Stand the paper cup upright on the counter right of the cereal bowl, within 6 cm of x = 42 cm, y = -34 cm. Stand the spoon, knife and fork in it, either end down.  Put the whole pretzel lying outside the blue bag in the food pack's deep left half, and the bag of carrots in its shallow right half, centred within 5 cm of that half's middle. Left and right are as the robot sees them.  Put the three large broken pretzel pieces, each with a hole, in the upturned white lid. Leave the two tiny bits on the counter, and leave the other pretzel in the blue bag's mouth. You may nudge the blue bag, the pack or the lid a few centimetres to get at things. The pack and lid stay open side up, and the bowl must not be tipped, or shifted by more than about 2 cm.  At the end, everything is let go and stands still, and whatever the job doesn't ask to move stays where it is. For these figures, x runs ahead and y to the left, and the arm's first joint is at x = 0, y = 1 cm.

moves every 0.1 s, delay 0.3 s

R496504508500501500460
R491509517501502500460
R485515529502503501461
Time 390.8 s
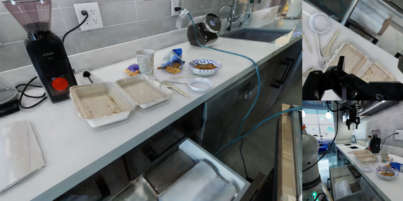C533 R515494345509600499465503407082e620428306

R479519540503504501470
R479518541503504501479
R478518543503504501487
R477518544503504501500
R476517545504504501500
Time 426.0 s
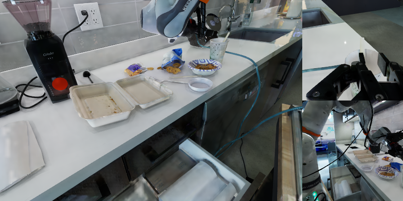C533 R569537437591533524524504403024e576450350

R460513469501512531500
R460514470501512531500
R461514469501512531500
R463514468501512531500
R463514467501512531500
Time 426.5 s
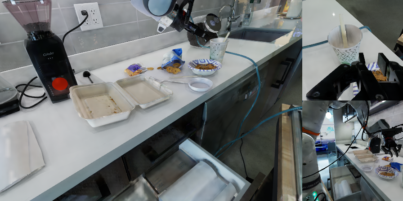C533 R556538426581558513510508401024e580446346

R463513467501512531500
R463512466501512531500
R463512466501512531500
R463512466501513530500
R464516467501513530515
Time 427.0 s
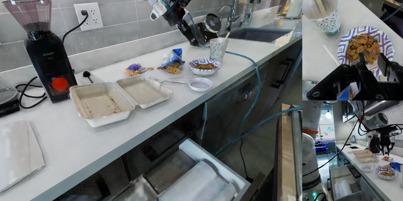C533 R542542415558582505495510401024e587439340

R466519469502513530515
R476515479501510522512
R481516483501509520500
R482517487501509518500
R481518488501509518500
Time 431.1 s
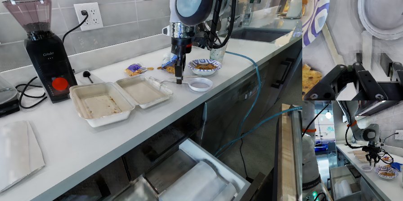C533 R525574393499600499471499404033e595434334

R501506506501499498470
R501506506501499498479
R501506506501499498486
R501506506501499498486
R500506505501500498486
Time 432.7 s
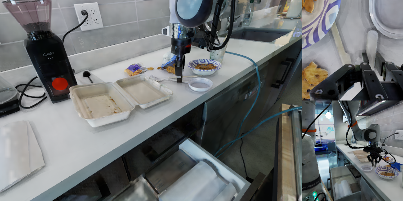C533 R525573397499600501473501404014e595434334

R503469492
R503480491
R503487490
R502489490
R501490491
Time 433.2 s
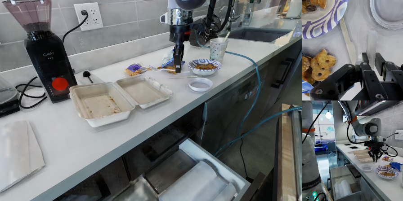C533 R524563398500600502473502404014e598432330

R500491493
R499494495
R499498497
R500501498
R501503499
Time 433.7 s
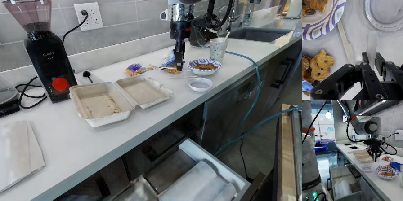C533 R525560397501600501472501404014e599432329

R501503499
R500503500
hold
hold
R499501501
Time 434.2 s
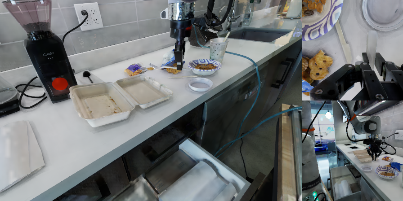C533 R525560396501600500472500404014e599431328

R499501501
R499501501
R499501502
R506493507500498496490
R512485512500497492490
R524472521500495484490
R533460530500493478490
R538453537501492474490
R540450540501492473490
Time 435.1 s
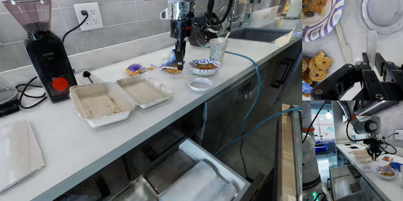C533 R528557397508600499476501403014e599431328

R540451541502492472490
R539454542501492472490
R538456542501492471490
R537456543501492471490
R537457543501493471490
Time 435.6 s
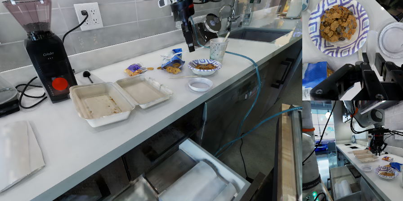C533 R543539407538593502489507401014e598432330

R536457543502493471490
R537459543502493471490
R537460544502492471490
R537465543502493472490
R536468541502493473490
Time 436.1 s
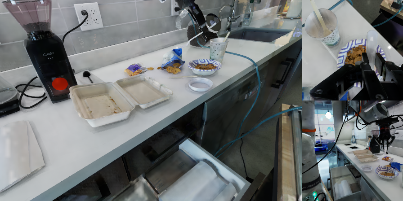C533 R556526418563578507501508400014e594435335

R528475534503495478490
R528477533503495478490
R530477534503495477490
R526478531503496480490
R528479533503495479490
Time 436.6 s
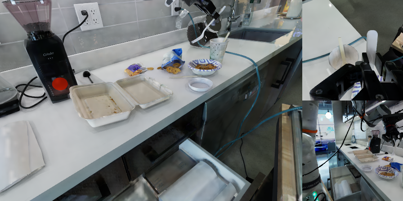C533 R569518429581558514513506401014e590438340

R530477534503495478490
R526478530503495480490
R528488530503495479490
R530496531503494478490
R524513524504495482490
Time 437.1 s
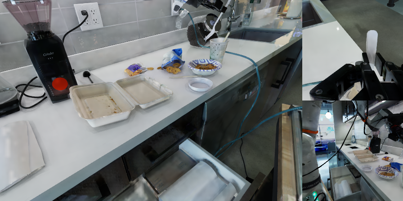C533 R581513440591537520522501402014e587441344

R516527517504497487490
R507531512504498492490
R501532511505498496490
R499528511506497498490
R500524511507498499490
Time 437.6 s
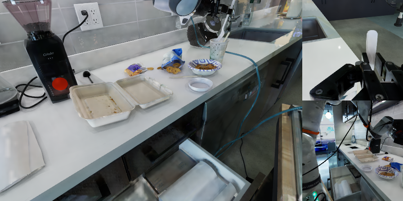C533 R588520444595523523524495403014e585444348

R500520511507498499490
R501515510507498499490
R501512510506498499490
R501510510506498499490
R501508510506498499490
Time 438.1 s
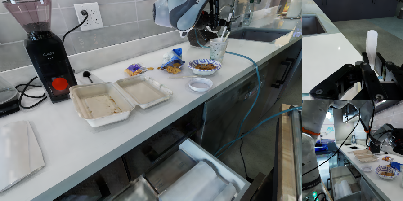C533 R587530444595521523525495403014e581448352

R501508510506499500490
R501508510507499500490
R501508510507499500490
R501506510506499500490
R501503510506499500490
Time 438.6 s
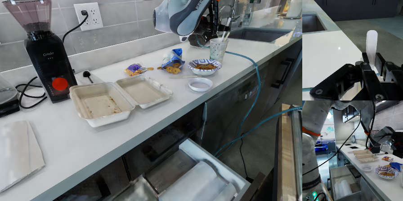C533 R587534444595521524525495403014e580450353

R501501510506499500490
R501499510506499500490
R501498510506499500490
R500498510506499500490
R500498509505499500490
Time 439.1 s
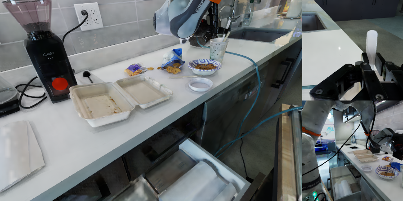C533 R587536445595521524525495403014e580450354

R499498508504499499490
R499499505
R498499503
R499500501
hold
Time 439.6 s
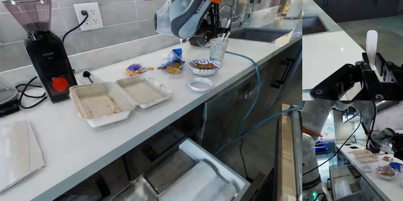C533 R588536447595520526526500403014e580451354

hold
hold
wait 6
R500499499499500500514
R500499499499500500514
R500499499499500500514
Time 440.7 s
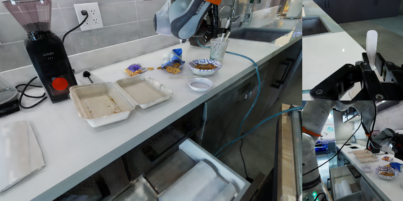C533 R587536447595519526526500404014e579451354

R500499499499500500507
hold
hold
hold
hold
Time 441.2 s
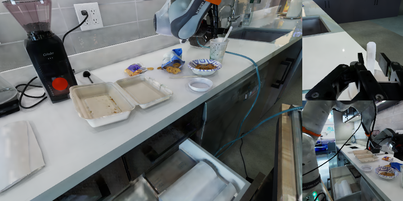C533 R587536447595519526526500404028e579451354

hold
hold
hold
R490494496
R480490494
R467487488500501503500
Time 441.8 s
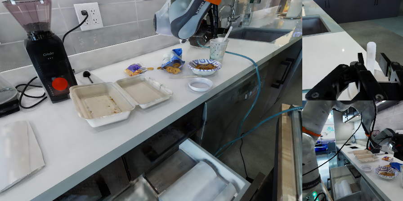C533 R587536447595519526527500404028e578451354

R459487483500501505500
R457489481499502507500
R461497478498504513500
R466505475497505519500
R471510474496506524500
R472513474496506527500
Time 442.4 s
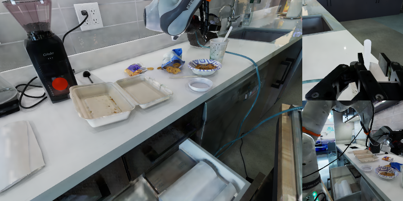C533 R572532442593526526527501404028e577450351

R472515475497506530500
R472517475498506531500
R473518474498506530500
R474519472499507530500
R474519471499507530500
